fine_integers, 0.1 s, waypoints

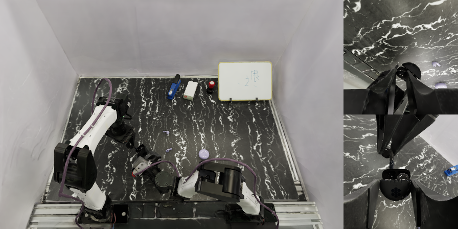R 230 154 109, 78 62 5, 53 -70 48, 49. L 259 207 129, -9 3 -100, 87 -49 -9, 16. Camera -123 31 975, 53 -1 -84, -1 -100 0
23049,15378,10878,-17365,-11549,-21772,4949,25927,20685,12942,-26543,-15447,971,1577

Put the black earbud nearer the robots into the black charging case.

23115,15318,10946,-17370,-11554,-21771,3827,25513,19973,12052,-26542,-15716,1148,1064
